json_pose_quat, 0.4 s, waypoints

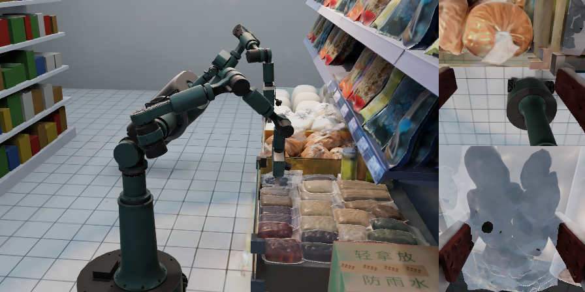R 669 -20 38, -1 21 -98, 8 -97 -21, 49. L 624 210 235, 7 1 -100, 3 -100 -1, 70. Base. Camera 686 -1755 812, -14 93 -34, 99 15 0
{"right": {"position": [0.669, -0.020, 0.038], "rotation": [0.106, -0.994, -0.041, 0.003], "gripper": 0.049}, "left": {"position": [0.624, 0.210, 0.235], "rotation": [0.004, -0.999, -0.016, -0.033], "gripper": 0.070}, "base": [0.000, 0.000, 0.000]}

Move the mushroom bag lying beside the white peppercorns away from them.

{"right": {"position": [0.669, -0.020, 0.033], "gripper": 0.027}, "left": {"rotation": [0.005, -0.999, -0.015, -0.033]}}
